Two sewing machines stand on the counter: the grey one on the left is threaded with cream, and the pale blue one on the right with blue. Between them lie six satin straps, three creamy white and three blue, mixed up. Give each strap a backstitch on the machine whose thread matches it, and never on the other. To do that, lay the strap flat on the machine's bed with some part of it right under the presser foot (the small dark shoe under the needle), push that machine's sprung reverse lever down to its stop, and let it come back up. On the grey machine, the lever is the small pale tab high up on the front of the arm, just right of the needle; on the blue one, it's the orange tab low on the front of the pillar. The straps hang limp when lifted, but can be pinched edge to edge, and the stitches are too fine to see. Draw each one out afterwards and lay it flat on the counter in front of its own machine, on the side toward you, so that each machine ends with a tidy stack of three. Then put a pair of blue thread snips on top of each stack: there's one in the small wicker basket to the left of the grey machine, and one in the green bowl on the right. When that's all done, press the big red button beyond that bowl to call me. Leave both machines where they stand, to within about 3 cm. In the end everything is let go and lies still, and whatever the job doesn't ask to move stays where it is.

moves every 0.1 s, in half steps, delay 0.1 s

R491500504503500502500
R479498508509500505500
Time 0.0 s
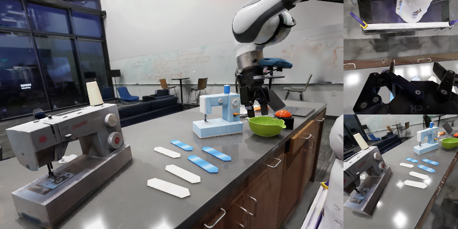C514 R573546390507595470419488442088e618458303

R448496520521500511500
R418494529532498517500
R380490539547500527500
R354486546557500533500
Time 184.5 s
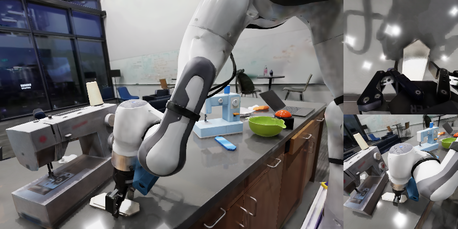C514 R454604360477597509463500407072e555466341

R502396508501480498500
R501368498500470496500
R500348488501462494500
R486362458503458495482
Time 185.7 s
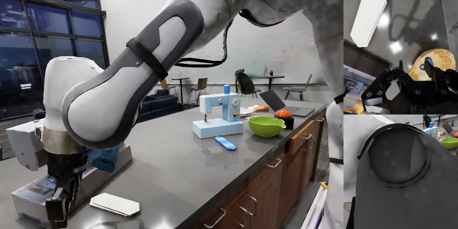C514 R432579326478597495523501403054e553466336

R387488371503450492500
R400492389503454492500
R410498407503458495500
R433518437503462495500
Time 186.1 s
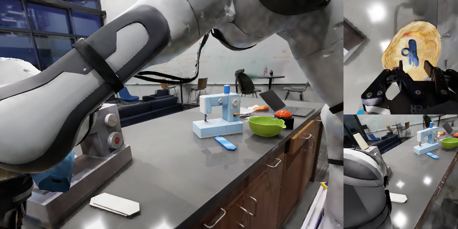C514 R418580306483598491547500412054e540476335

R450536460503466495500
R468536483502472497500
R482528496504480498500
R489504503504486498500
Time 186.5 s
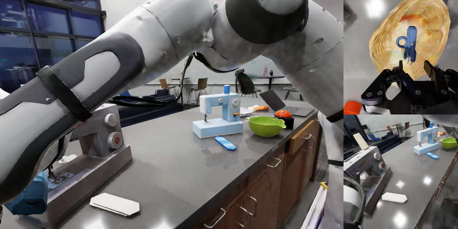C514 R411588299486598488560499420054e531486334

R492484502504492500500
R496470500504494500500
R498466499504496500500
R500466500
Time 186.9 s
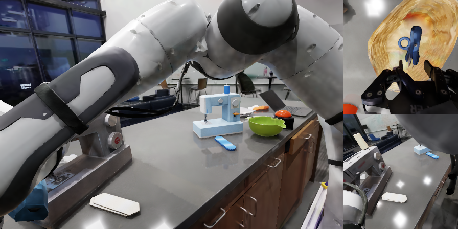C514 R410592299487598487562498422054e529489334

R502468501
R503472502
R506478501
R508486503
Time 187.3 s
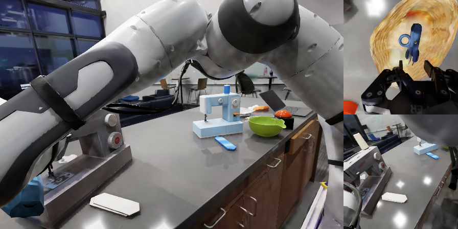C514 R409589299487598488563499423054e529489334

R507494504
R505500503
R505504503
R505504503
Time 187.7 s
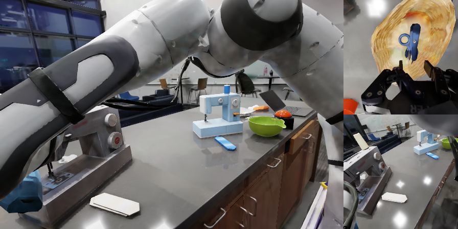C514 R410587298487598489564499423054e530488333

R505504503
R505504503
R502502504
hold
hold
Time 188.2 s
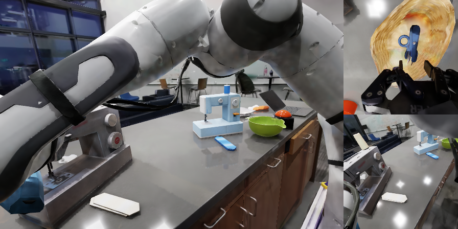C514 R410588299488599489564499423054e530488333

hold
hold
hold
hold
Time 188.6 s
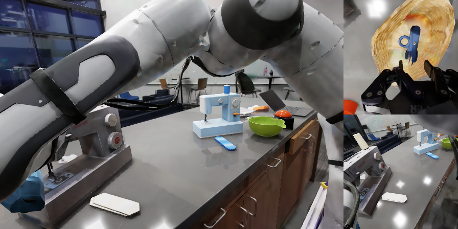C514 R410587299487599489564500423054e530487333

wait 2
R497514498
R498526496499498502500
R498546496
R496564495
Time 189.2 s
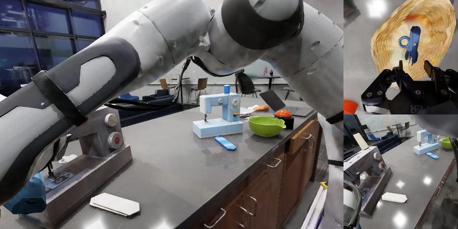C514 R411589299487599489564500423054e530488333

R493570493
R490570494
R488560493
R488548493
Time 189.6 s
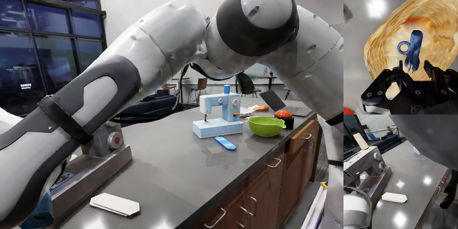C514 R412597299487599489564500423054e529490333

R487530494
R487518494
R487510494499498502460
R487508494499498502460
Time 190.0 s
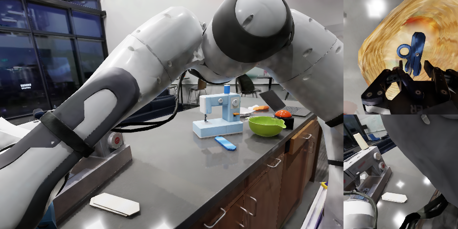C514 R412601299487599489564500423052e527492334

R487508494499498502460
R487508494499498502460
R490510494500498500470
R494512494498498499475
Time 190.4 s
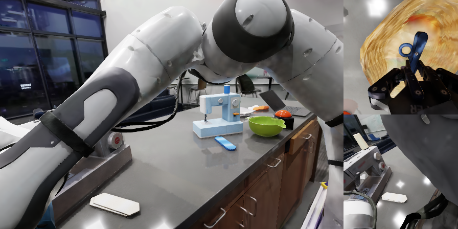C514 R411600299486598489565501424022e527492333

R496512495498500499480
R499510497499500497481
R501500498499500497481
R503488499
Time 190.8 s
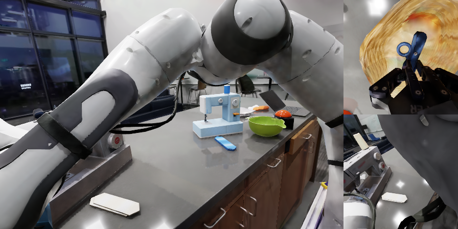C514 R410600299486598489565501424020e527492333

R506456499
R507424500499502497490
R508392503499514497490
R513368506499524497490
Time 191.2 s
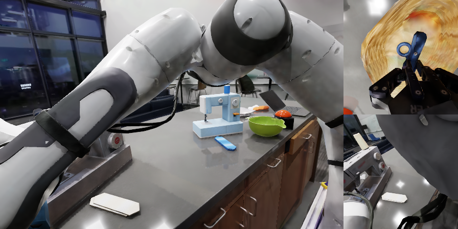C514 R408598298485598489565501424020e527492333

R527378524499534494490
R544398539499536494490
R565432573499542494490
R584460604499546494490
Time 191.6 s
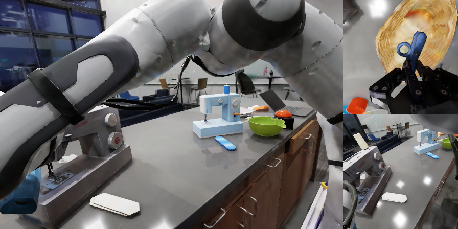C514 R407584301483598491555502416020e531486333

R604478640499554494490
R616482659498560496490
R624480668498566499490
R630478667498566499490
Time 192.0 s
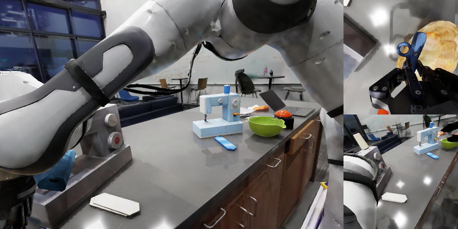C514 R415584320483598495534501406019e538479337

R633476662498568499490
R631476656497566501490
R623476640499562502490
R614476624499558502490
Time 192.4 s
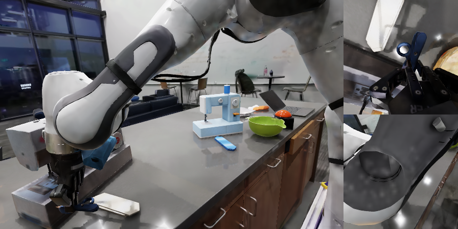C514 R428585346483599500505501400019e547471341

R594486591498550503490
R578494564496544502490
R558518531496540502490
R545540511496538502490
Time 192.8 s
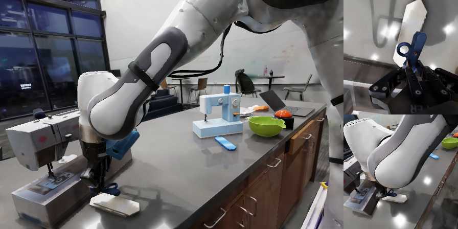C514 R438586363484599504483502401019e552468343

R533550499496528502490
R524554496499518502490
R517544499499512502490
R515532502501510503490
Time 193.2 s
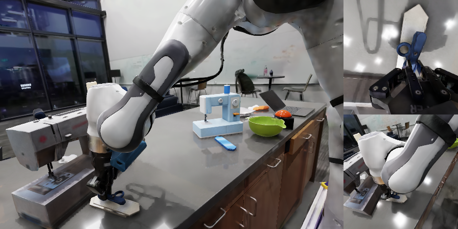C514 R441595363484599504473500404019e551469343

R514518504502508501490
R516512505502508501490
R517512503502508501490
R517512503502508501490
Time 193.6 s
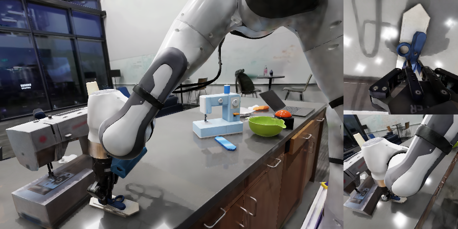C514 R441598363484599504472500404019e549470344

R517512503500506500490
R518512504500506500490
R518512504500506500490
R518512504500506500490
R518512504500506500490
R518512504500506500490
R518512504500506500490
R518512504500506500490
R518512504500506500490
R518512504500506500490
R518512504500506500490
R518512504500506500540
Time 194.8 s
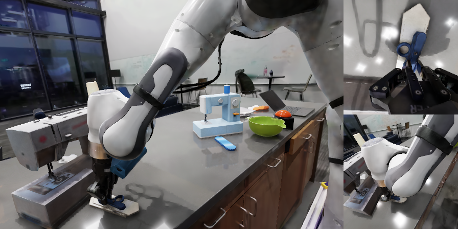C514 R441598363483598505472500404019e549470344

R518510504500506500540
R518508504500506500540
R520506505500506500540
R520494505501506498533
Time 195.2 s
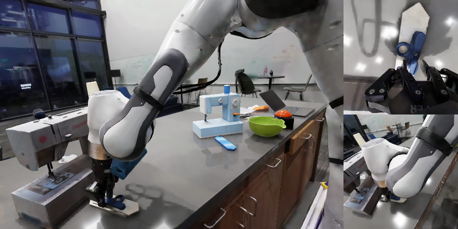C514 R441598363483598505472500404044e549470344

R518478504501506498523
R512436503500504500514
R511400502
R517358503499504497500
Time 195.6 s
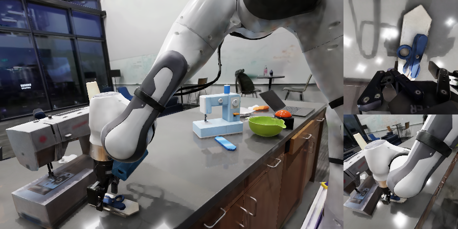C514 R441599363483598505472500404072e549470343

R526328504
R548334513497502493500
R571352523496500495500
R606396545494498494482
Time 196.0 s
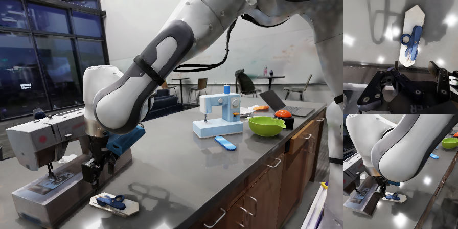C514 R441580366483598507471502404072e557464341

R635432560494498494482
R665462576494498491486
R684476583495498492500
R692478586494498494500
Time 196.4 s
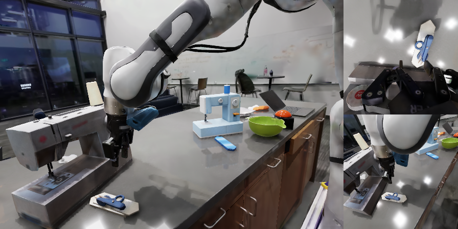C514 R455571377485599506472502404054e568459339

R695476583496498495500
R693474579495498497500
R688476576
R685476574494498499500
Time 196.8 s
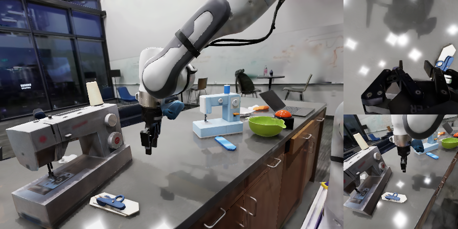C514 R479571395489599506473503404054e579455337

R681478572494498499500
R679478571494498499500
R675480571494498499500
R672480568493498500500
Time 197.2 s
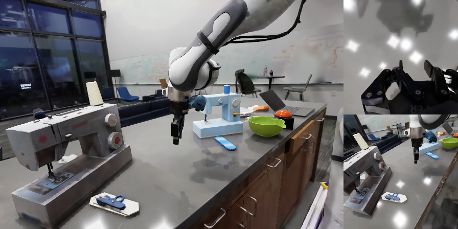C514 R504571411491599505474503403054e588453335

R669480569493496500500
R665482571493496500500
R664482573494496499500
R661482574496496500500
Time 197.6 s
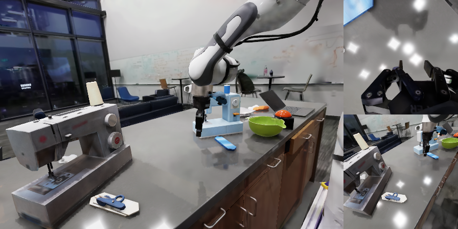C514 R529571427492600504475502403054e593452335

R659480577496496500500
R656480582495496497500
R656482587495496497500
R652486592493496496500
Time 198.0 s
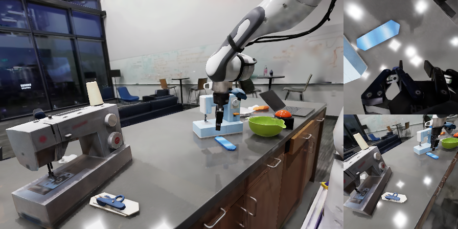C514 R553570440493600504476502403054e596453337

R652490596493496496500
R649490597493496496500
R646490599494496499500
R642490602493496500500
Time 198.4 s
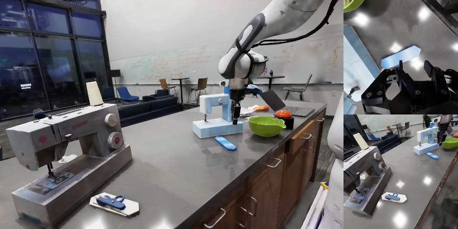C514 R578570455497600504478503403054e595454345

R639492602492496502500
R638492604492496502500
R639492607493496503500
R632494605493498503500
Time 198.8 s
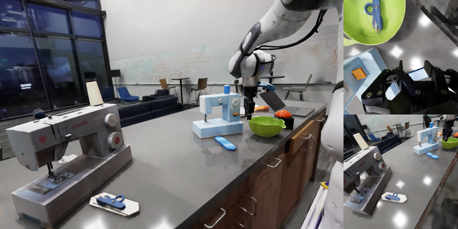C514 R602569470500600503480503402054e592459357

R628494605494498506500
R604508590494498506500
R584520578496498507500
R550546557496498507500
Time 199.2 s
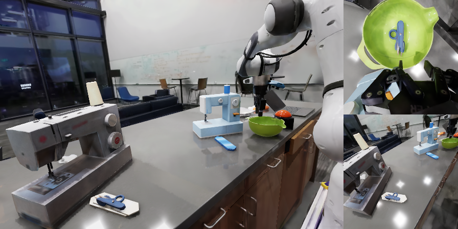C514 R623571484503600502480502402054e592467372

R525564539496498507500
R502560523496498510500
R492546516498498511500
R489518514503500511500
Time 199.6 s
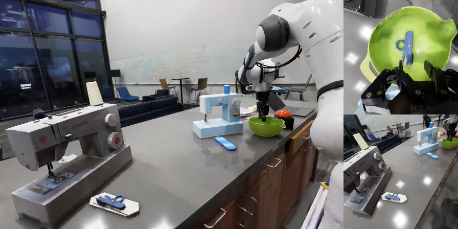C514 R630581488505600498482499402054e592474381

R489496514504502512500
R488482512506502513500
R486478510506502513500
R488478509506502513500
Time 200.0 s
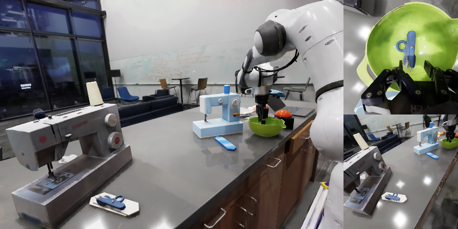C514 R630585489505600497483498402054e592477384

R487480506506502513500
R489482503504502512500
R492484497502500508500
R491488495
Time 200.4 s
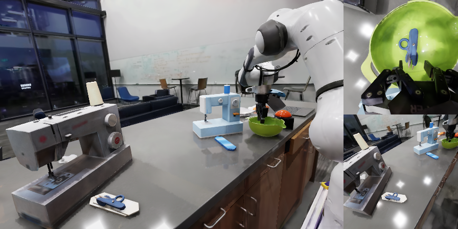C514 R629584491501600500482500402054e593476384

R493492493
R492498490
R495502490
R499504490
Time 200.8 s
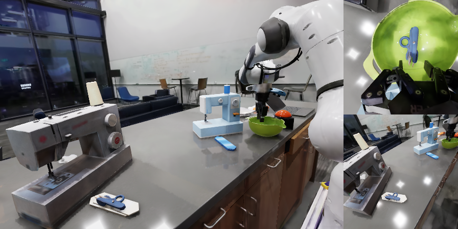C514 R628582491500600501482501402054e594476383

R500504493
R501504494
R502502497
hold
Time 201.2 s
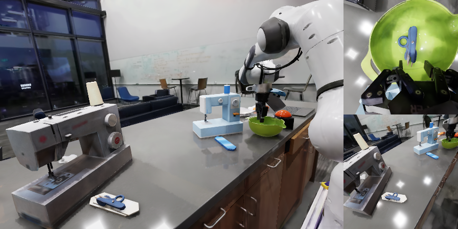C514 R628582490499600500482500402054e594476383

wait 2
R503510499
R504520500501498498500
R509542501501494498500
R511560505501490498500
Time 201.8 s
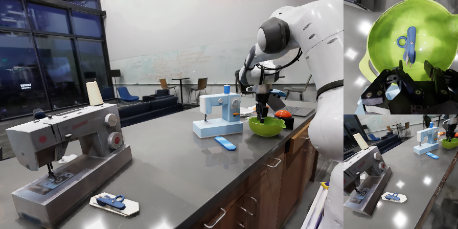C514 R628583489499600499483499402054e594476383

R512574512504492498500
R511582516504494498500
R509576520504498498500
R508568521
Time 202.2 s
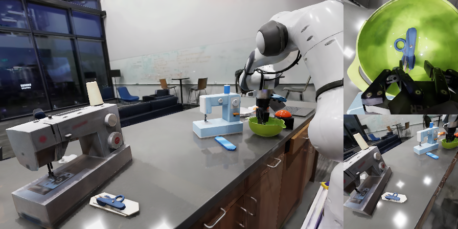C514 R628591488499600498486497401054e594478385

R508552521506500499500
R508542521506500499500
R508528521506500499500
R506520520506500499500
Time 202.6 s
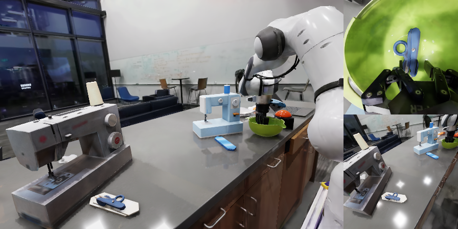C514 R629598488499600497487497401054e594480387

R506514520507500500460
R505514522507500500460
R505514519506500499460
R506514518506500499460
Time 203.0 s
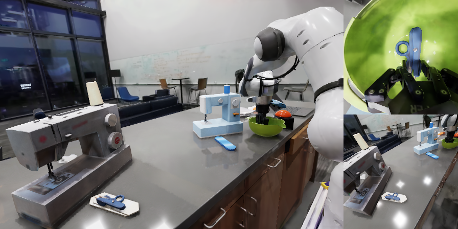C514 R629599488499600498487498401035e594481388

R505512515504500498470
R504512512503500499474
R503510507500500500474
R501508506500498500474
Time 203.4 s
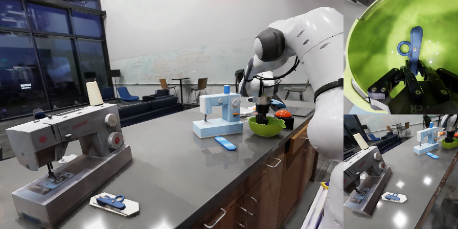C514 R629599490500600500486500401027e594481388

R502498504
R501488503
R501458503
R501428503
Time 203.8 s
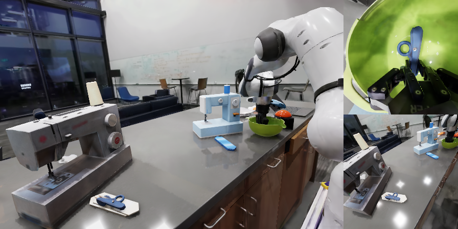C514 R629599490500600500487500401027e594481388

R501388503498516499490
R500352496497530501490
R490346482496540500490
R478354470494544499490
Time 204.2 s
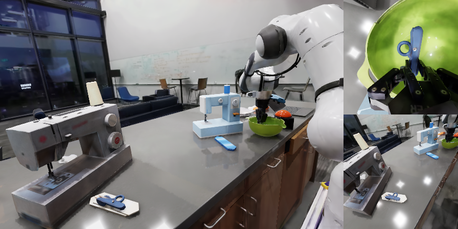C514 R629589493498600503480502402027e595479386

R449390457493544496490
R425422447491544495490
R390456430491550495490
R367476415490554496490
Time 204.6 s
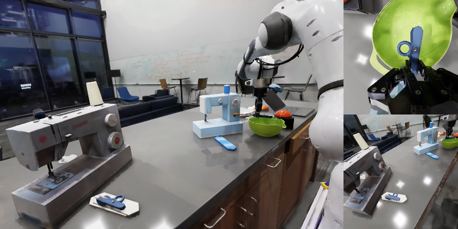C514 R622575493498600504460502408027e593473380

R351484406491558495490
R348484404494560494490
R348484404496562495490
R351482403499562494490
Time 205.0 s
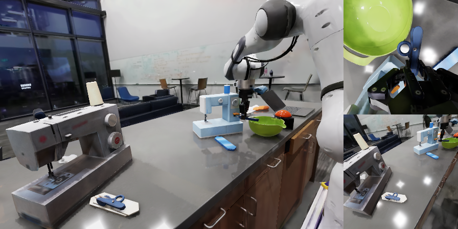C514 R598575485498600500437499422027e586468372

R362482408499560494490
R372484411500558496490
R399496424500552496490
R422508436500548496490
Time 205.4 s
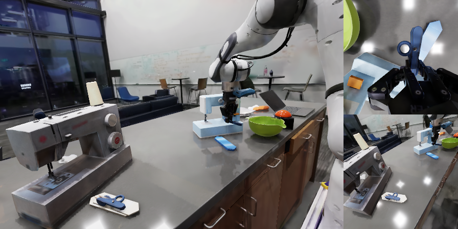C514 R573576475498600500418499443027e582464365

R456538449500546496490
R482562461499546494490
R500576469499542494490
R505584480498538496490
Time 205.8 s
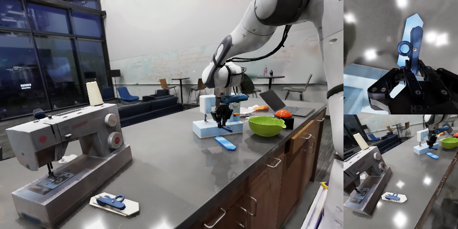C514 R564582470499600500408499462027e579463363

R504576486499526497490
R502566489499516497490
R501546491498510499490
R500530493500508500490
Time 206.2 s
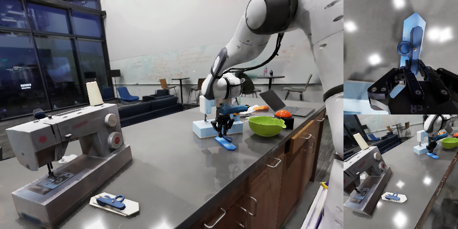C514 R565595469500600500404500472027e576467367

R500516493500506500490
R501510494
R501504491
R501502491
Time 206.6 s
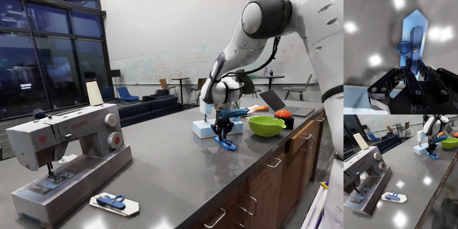C514 R565599469500600500404500473027e574468369

R501502491
R501502491
R501502491
R501502491
R501502491
R501502491
R501502491
R501502491
R501502491
